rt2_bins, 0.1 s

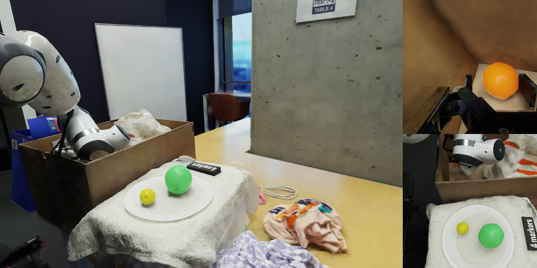R 528 426 42, -48 56 -68, 88 32 -36, 60. Camera 173 -404 481, 81 52 -27, 53 -85 -4

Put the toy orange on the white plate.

0 128 128 128 128 128 127 84
